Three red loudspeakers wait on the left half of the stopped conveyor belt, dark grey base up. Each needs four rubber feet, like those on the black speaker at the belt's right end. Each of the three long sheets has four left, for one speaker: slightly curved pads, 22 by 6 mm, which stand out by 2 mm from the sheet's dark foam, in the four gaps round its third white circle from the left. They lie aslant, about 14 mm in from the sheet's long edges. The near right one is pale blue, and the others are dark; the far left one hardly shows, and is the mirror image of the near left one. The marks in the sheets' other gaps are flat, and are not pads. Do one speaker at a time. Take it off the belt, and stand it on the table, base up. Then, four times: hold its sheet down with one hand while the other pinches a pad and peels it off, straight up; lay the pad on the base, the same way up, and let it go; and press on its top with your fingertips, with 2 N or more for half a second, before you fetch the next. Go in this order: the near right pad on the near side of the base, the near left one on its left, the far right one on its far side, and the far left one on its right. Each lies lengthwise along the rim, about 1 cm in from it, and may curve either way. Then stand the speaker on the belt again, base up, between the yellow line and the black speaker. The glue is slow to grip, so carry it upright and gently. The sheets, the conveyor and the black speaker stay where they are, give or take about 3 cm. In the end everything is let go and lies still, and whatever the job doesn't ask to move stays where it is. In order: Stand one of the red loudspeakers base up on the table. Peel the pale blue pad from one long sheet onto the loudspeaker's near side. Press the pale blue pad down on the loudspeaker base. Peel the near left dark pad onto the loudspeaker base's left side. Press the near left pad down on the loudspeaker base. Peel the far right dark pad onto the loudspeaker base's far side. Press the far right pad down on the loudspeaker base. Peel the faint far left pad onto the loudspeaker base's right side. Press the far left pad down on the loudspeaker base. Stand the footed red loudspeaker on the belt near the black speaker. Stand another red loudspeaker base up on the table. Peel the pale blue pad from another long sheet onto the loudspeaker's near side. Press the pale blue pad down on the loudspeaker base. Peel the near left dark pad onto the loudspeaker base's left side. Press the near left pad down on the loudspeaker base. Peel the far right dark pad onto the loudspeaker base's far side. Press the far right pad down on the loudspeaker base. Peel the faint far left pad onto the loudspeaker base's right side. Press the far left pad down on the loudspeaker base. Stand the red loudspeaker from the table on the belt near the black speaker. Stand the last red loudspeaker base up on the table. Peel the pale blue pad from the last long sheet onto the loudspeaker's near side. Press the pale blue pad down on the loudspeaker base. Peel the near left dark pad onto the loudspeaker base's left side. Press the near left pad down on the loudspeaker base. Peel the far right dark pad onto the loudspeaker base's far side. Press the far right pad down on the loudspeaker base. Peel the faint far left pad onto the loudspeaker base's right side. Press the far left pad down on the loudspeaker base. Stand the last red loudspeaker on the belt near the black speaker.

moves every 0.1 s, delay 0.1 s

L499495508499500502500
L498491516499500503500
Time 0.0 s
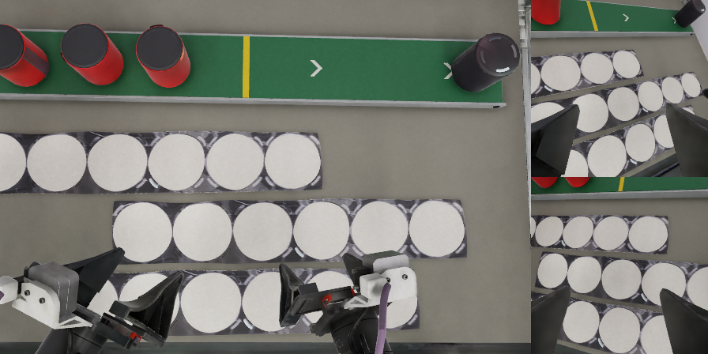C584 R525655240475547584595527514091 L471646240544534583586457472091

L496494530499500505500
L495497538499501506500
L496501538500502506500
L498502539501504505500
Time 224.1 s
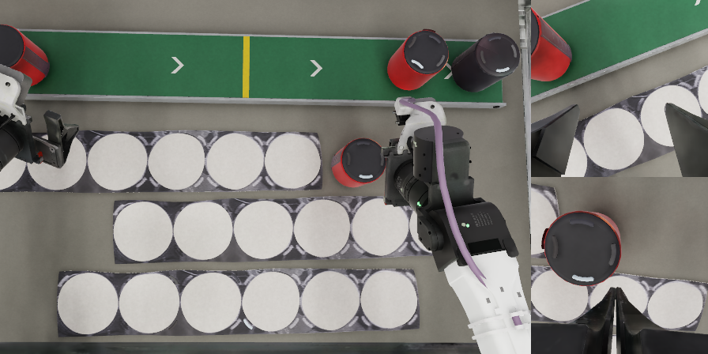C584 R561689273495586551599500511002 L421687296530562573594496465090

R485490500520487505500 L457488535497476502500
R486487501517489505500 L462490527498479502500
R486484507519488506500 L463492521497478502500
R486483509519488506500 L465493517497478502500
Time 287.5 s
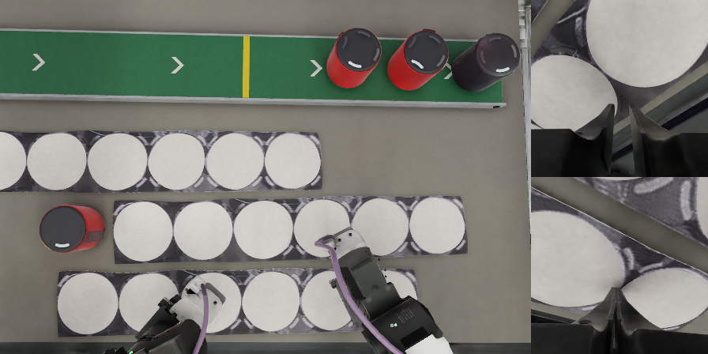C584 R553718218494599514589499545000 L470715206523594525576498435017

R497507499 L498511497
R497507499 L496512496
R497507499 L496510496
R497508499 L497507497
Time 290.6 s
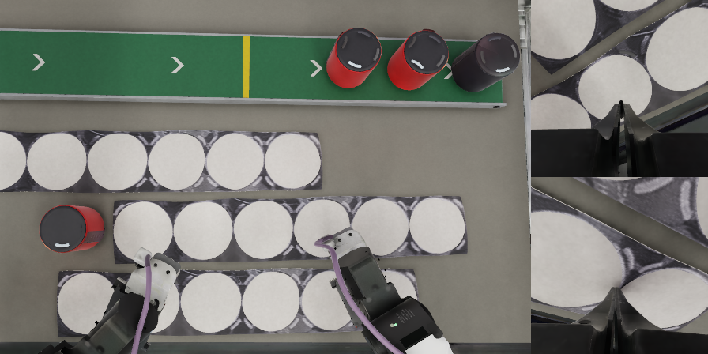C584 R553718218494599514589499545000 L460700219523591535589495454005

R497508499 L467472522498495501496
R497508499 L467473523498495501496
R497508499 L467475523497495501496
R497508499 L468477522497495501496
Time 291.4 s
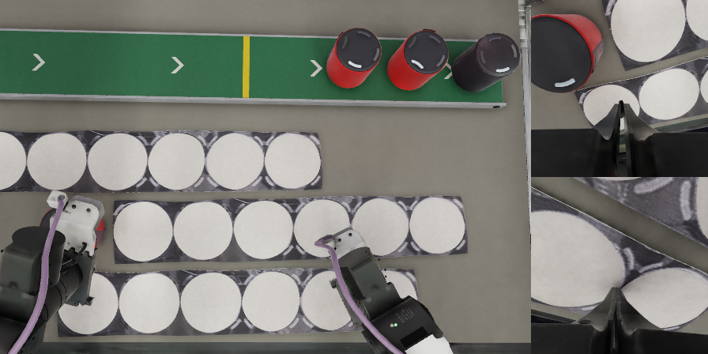C584 R553718218494599514589499545000 L438690236510593535598498478005

R497507499 L466481525499494500496
R497508499 L468483525499494500496
R497507499 L479486516
R497508499 L482488514499497499496
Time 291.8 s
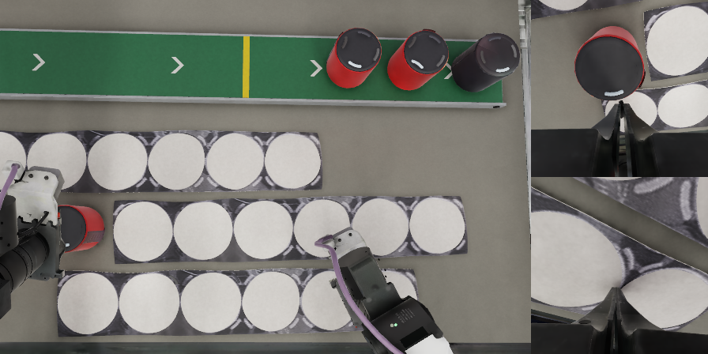C584 R553718218494599514589499545000 L427687245505594534599499489005

R497508499 L484490512499497499496
R497508499 L482491514500495499496
R497508499 L483492513500495499496
R497507499 L488491509501497499496
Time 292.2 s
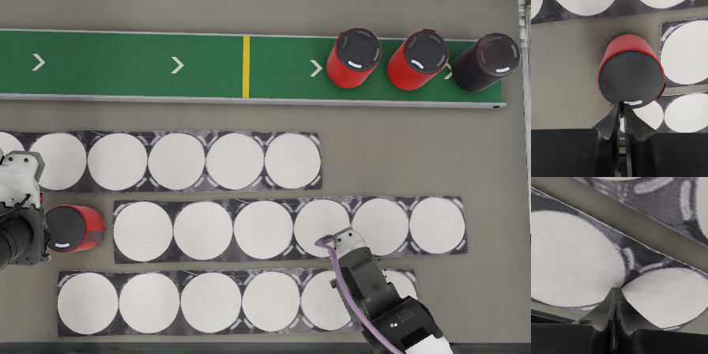C584 R553718218494599514589499545000 L422687248502595532600499496005

R497507499 L491492509502498499496
R497508499 L494495507502498499496
R497508499 L494497506502498499496
R497507499 L494499507502497500496
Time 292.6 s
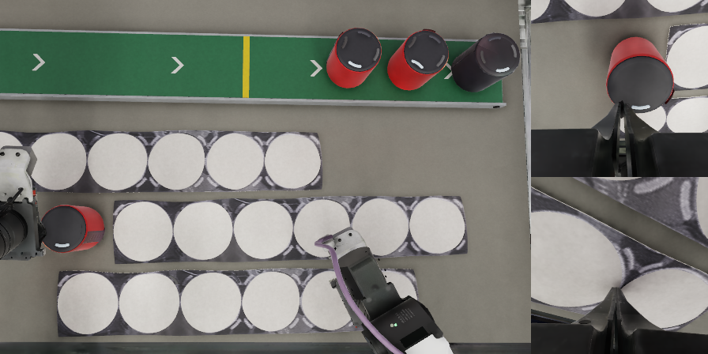C584 R553718218494599514589499545000 L419688249502595531600499498005

R497507499 L494501507502496500496
R497507499 L494503507502496500496
R497508499 L495502505501497499496
R497507499 L495500503
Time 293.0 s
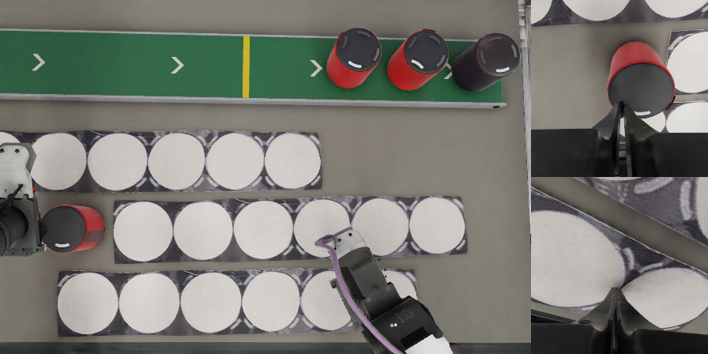C584 R553718218494599514589499545000 L419689251501595532600499500005

R497507499 L495498502
R497508499 L495497502
R497507499 L496497502
R497507499 L496497502
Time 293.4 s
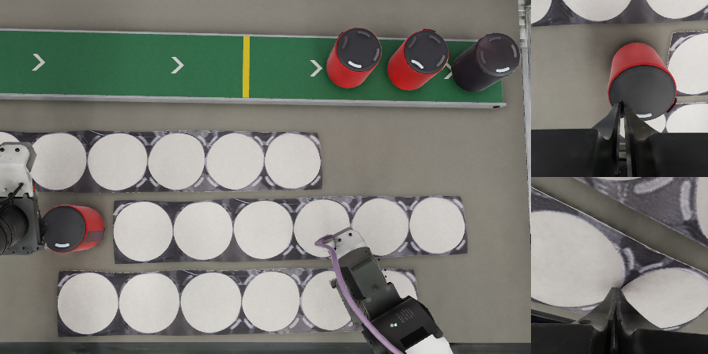C584 R553718218494599514589499545000 L419690251501595531600498501005

R497507499 L497497502
R497508499 L498497502
R497508499 L499497502
R497508499 L500497502
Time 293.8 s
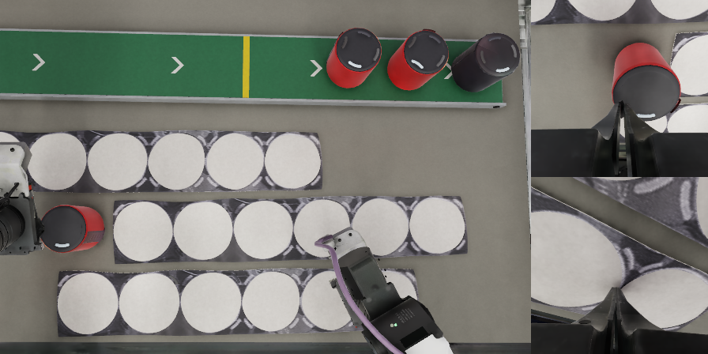C584 R553718218494599514589499545000 L418690251501595531600498502005

R497507499 L500497502
R497507499 L501497502
R497508499 L501497502
R497507499 L500497502
R497508499 L500497502
R497507499 L500498501
R497507499
R497507499
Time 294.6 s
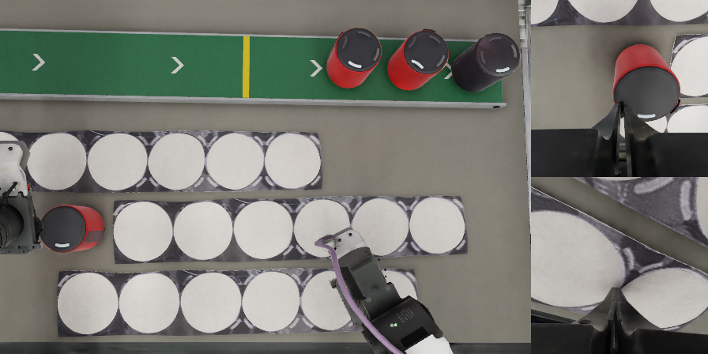C584 R553718218494599514589499545000 L417689252501595532600499502005

R497508499
R497508499 L500503502501500500496
R497507499 L500505504
R497508499 L500506504
R497508499 L500509501
R497507499 L500512499
R497508499 L500514496
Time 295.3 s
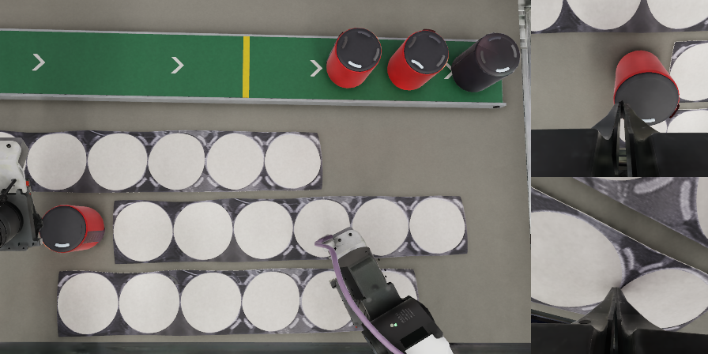C584 R553718218494599514589499545000 L417689254500594535600499502005

R497507499 L501516494497500500496
R497508499 L501516492496500500496
R497508499 L501515493496500500496
R497507499 L500513493497500500496
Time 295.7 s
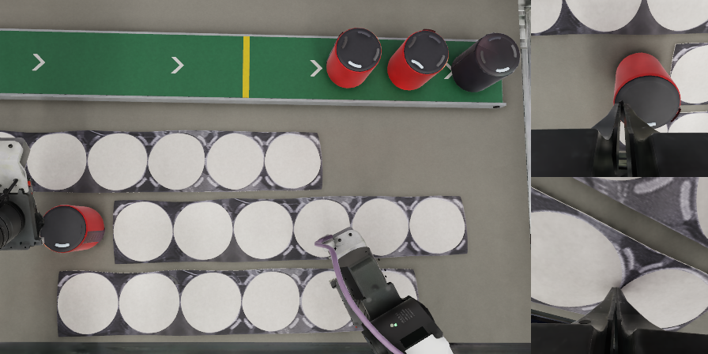C584 R553718218494599514589499545000 L417690254500594535600499502005

R497507499 L501512493497500500496
R497508499 L500511493496500500496
R497508499 L500510493496500500496
R497507499 L500509494497500500496
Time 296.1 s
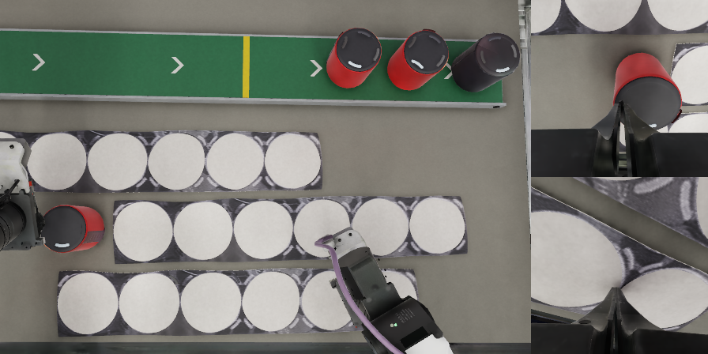C584 R553718218494599514589499545000 L417691254500594535600499502005

R497508499 L500509494497500500496
R497508499 L500507495
R497508499 L500503498
R497507499
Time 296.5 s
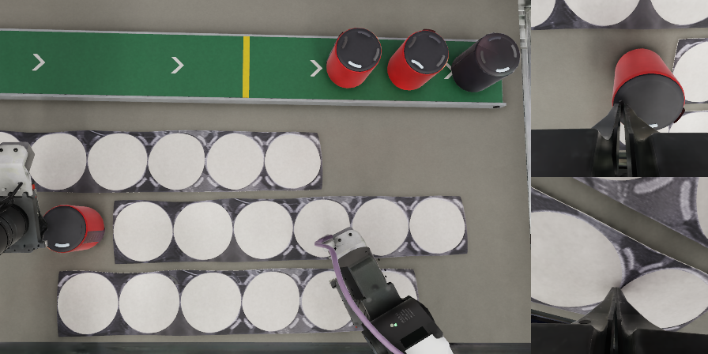C584 R553718218494599514589499545000 L417693252501594533600499502005

R497507499
R497507499
R497507499 L500501500500500500514
R497508499 L500501500500500500511
R497507499 L500500500500500500509
R497507499
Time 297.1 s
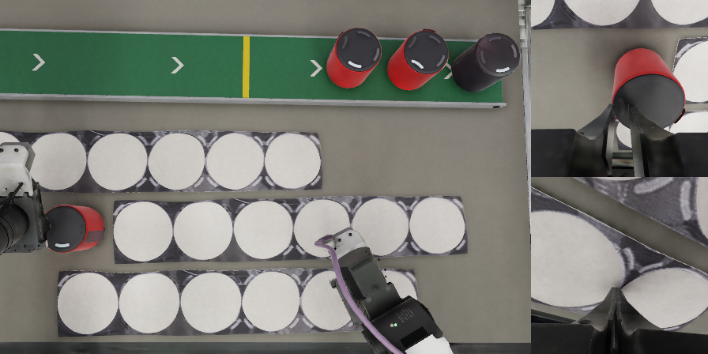C584 R553718218494599514589499545000 L417693252501594533600499502016

R497508499
R497507499
R497507499 L500494500502500500500
R497507499 L500487501505500500500
R497507499 L499486501505500501500
R497507499 L498486500506500501500
R497508499 L495489500504500500500
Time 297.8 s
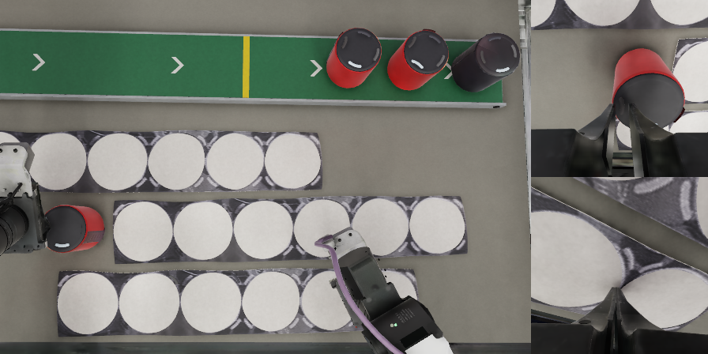C584 R553718218494599514589499545000 L417692252501594534600499502015

R497507499 L493493500
R497508499 L494496500
R497507499 L497496501
R497507499 L501496501
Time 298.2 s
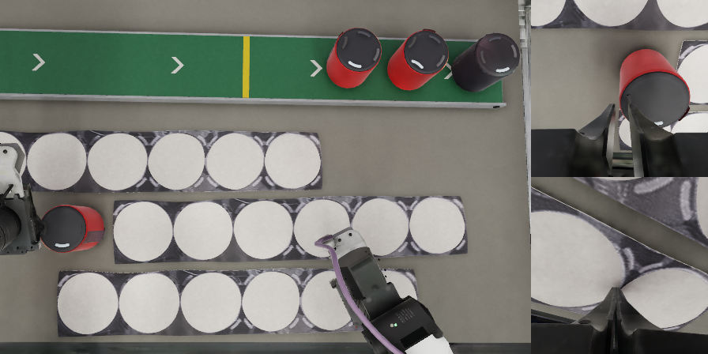C584 R553718218494599514589499545000 L415691252499594535600499505015

R497508499 L501496501
R497507499 L501496501
R497507499 L501496501
R497507499 L501496501
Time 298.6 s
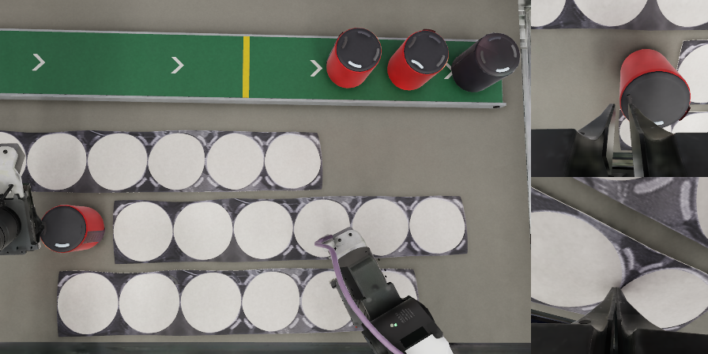C584 R553718218494599514589499545000 L415691252500594535600499504015

R497508499 L501496501
R497507499 L500496501
R497508499 L500497500
R497507499 L500498501
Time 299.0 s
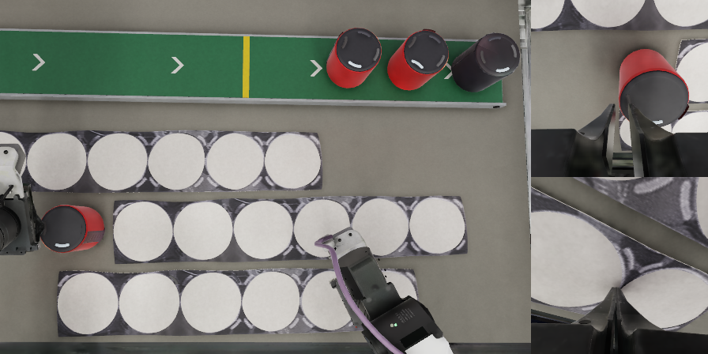C584 R553718218494599514589499545000 L416691252501593536600498502015

R497507499
R497508499
R497508499
R497507499 L500504500498500500494
R497507499 L500507500497500500494
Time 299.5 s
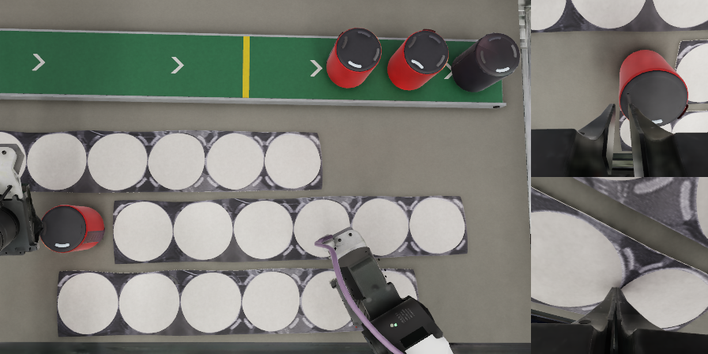C584 R553718218494599514589499545000 L416690252501593537600498502014

R497507499 L500510500496500500500
R497507499 L500512499495500500500
R497507499 L500515499494500500500
R497507499 L500514499494500500500
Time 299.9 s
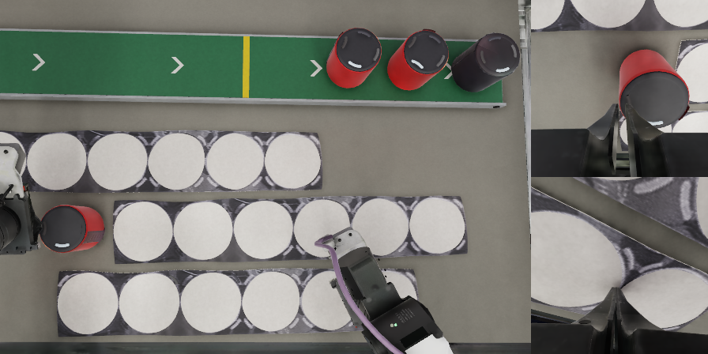C584 R553718218494599514589499545000 L416691252501594535600498502009

R497507499 L500512499495500500500
R497507499 L500509499496500500500
R497507499 L500506499497500500500
R497508499 L500505499
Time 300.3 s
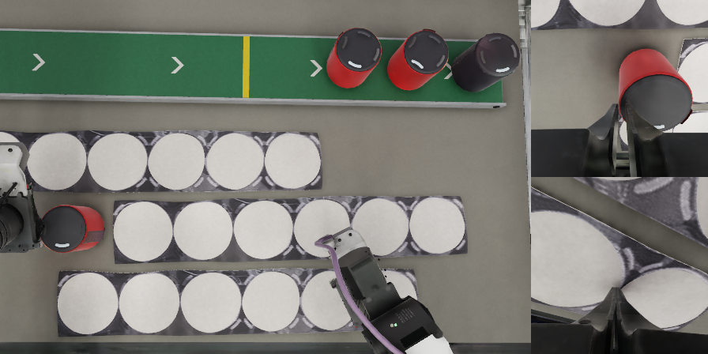C584 R553718218494599514589499545000 L416693252501594533600498502009

R497507499 L500505499
R497507499 L500506499
R497508499 L500505499
R497507499 L500504499
R497507499 L500504499
R497507499 L500504499
R497508499 L500504499
R497507499 L500504499
R497508499 L500504499
R497508499 L500504499
R497508499 L500504499
R497507499 L500504499
R497507499 L500491500503500501500
R497507499 L500479500508500501500
R497508499 L500470499512500502500
R497508499 L500462499515500502500
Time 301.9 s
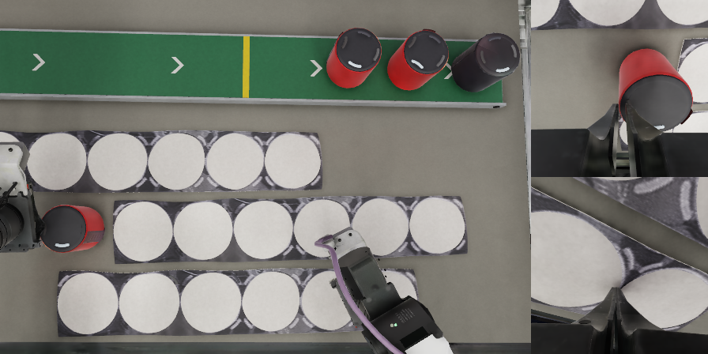C584 R553718218494599514589499545000 L416693252501594534600498502009

R497507499 L506462497512498502500
R497507499 L513468495506495501500
R497507499 L526480491501492501500
R497507499 L537485487500489500500
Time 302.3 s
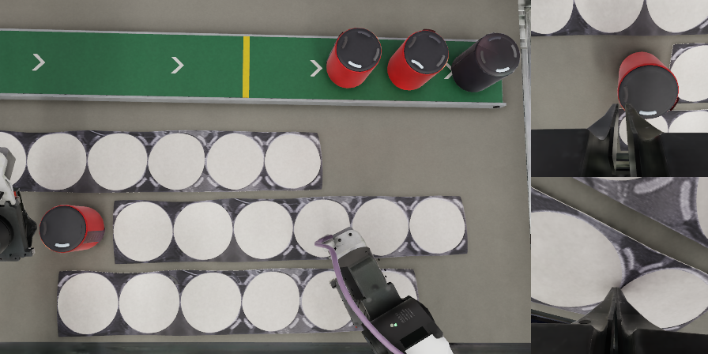C584 R553718218494599514589499545000 L417684252500590543600499503009

R497508499 L536490485499488500500
R497507499 L535493483500485500500
R497507499 L533496483500482501500
R497508499 L536499483501481501500
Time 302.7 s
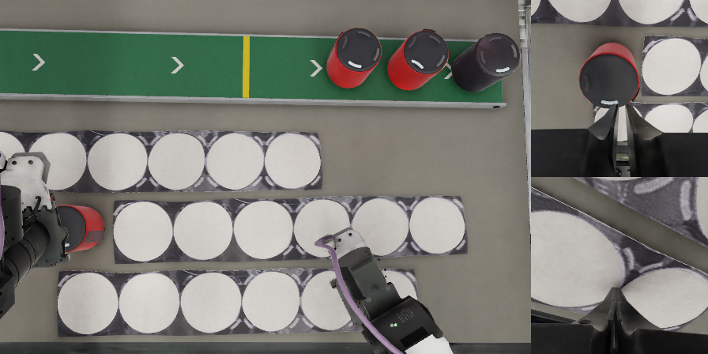C584 R553718218494599514589499545000 L431683249498591541600498507009

R497507499 L524499486501484501500
R497507499 L521502487500483501500
R497508499 L523506486499482501500
R497507499 L531510484499482502500
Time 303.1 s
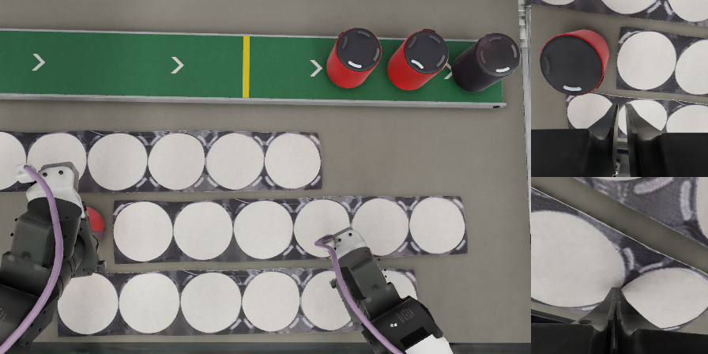C584 R553718218494599514589499545000 L442684245495591540599498517009

R497507499 L524507487499486502500
R497507499 L522507489500484502500
R497507499 L523506490501483501500
R497507499 L531508488501483502500
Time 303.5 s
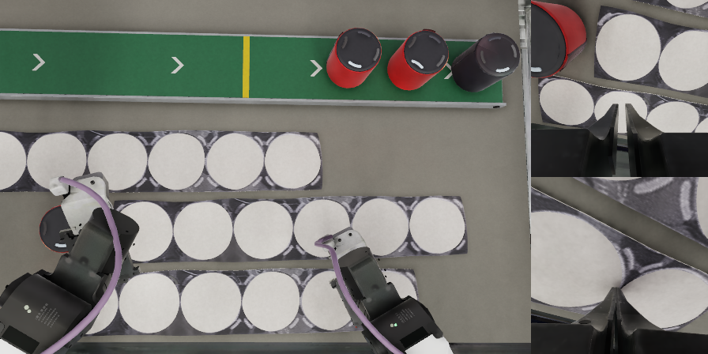C584 R553718218494599514589499545000 L452688241492593536597499526009

R497507499 L525503491502487501500
R497507499 L523503493503485501500
R497508499 L524503494503484501500
R497508499 L531506492503483501500
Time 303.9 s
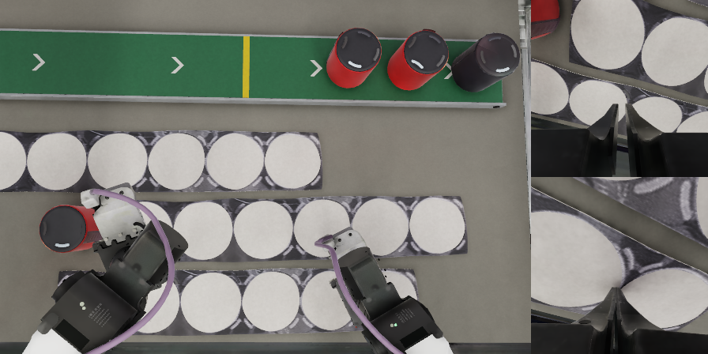C584 R553718218494599514589499545000 L462692238489594533594499534009

R497508499 L524504493503487501500
R497508499 L522505493503486501500
R497507499 L523506493503485501500
R497507499 L531509492503484502500
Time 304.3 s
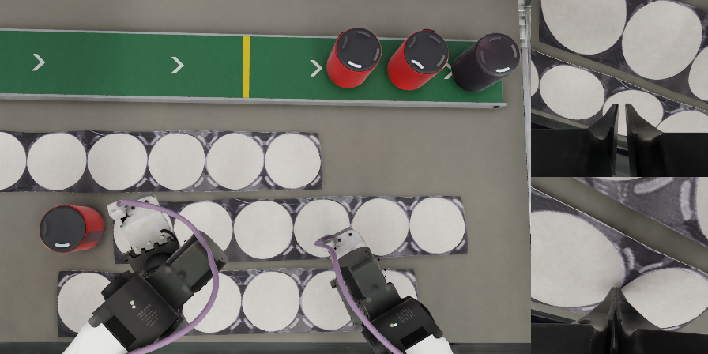C584 R553718218494599514589499545000 L472696235487594531590498543009

R497508499 L523507492502488502500
R497507499 L521508493503487502500
R497507499 L521508494503486501500
R497507499 L528512492503485501500
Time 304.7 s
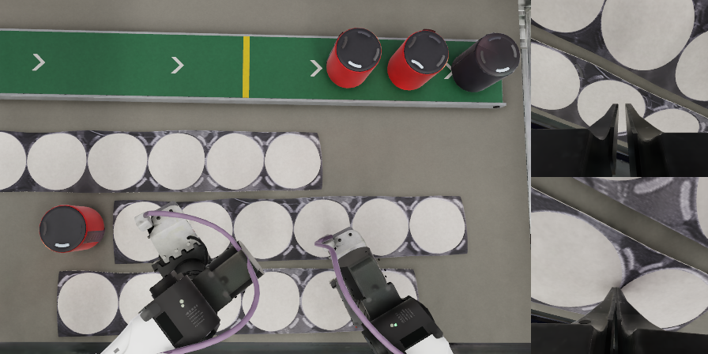C584 R553718218494599514589499545000 L482701232484595528586499551009

R497508499 L522509492502489502500
R497508499 L517509493502488502500
R497507499 L512507495502487501500
R497507499 L512508495502488501500
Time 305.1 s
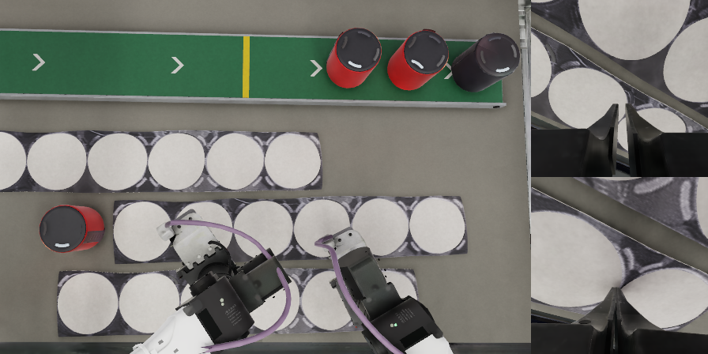C584 R553718218494599514589499545000 L490707230482595527580499559009

R497507499 L511509493501490501500
R497508499 L507505494501492501500
R497507499 L505503496501493500500
R497508499 L503502498502494500500
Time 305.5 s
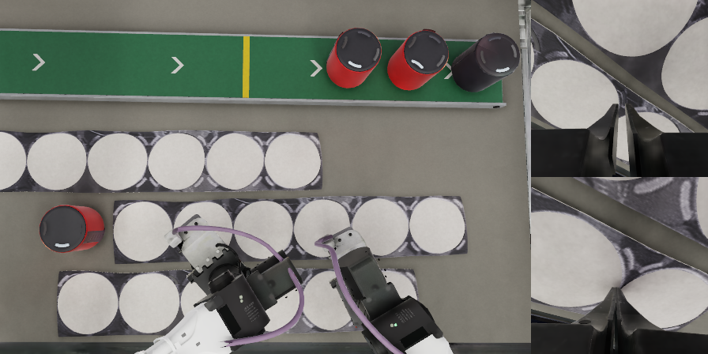C584 R553718218494599514589499545000 L493712228479595525575500566009

R497508499 L503503498502495500500
R497508499 L502505498501496500500
R497507499 L501506497501497500500
R497507499 L500507496501497501500
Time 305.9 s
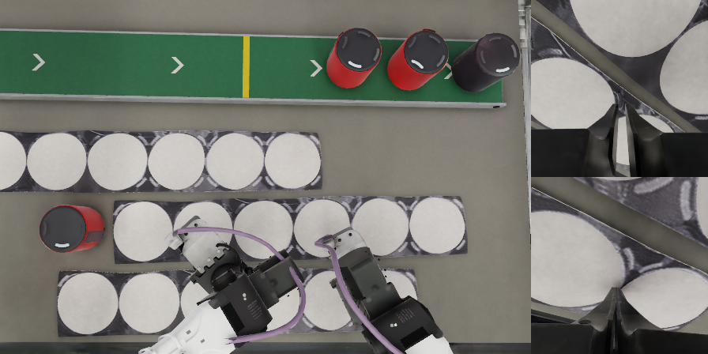C584 R553718218494599514589499545000 L494713229479595524573498568009

R497507499 L498506496501497501500
R497507499 L496505495500498502500
R497508499 L495504494500498503500
R497508499 L495502494500499503500
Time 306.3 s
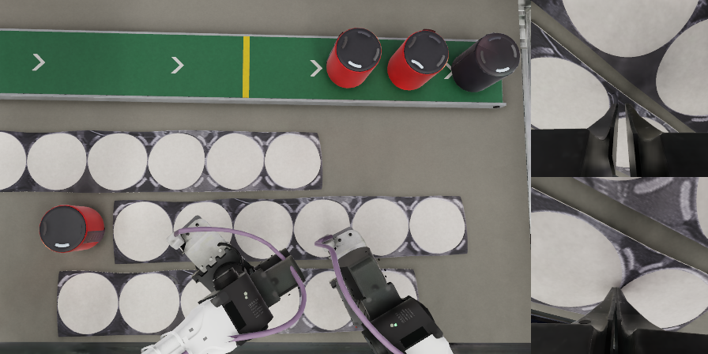C584 R553718218494599514589499545000 L495715229480595525572497569009

R497507499 L495502494500499503500
R497507499 L495501495
R497507499 L495500495
R497507499 L494500496
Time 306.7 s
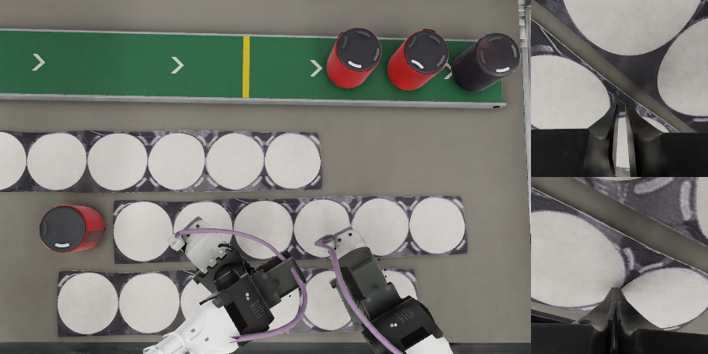C584 R553718218494599514589499545000 L495715228480595524572497570009

R497507499 L494499498
R497508499 L494499499
R497508499 L496498500
R497507499 L497498501
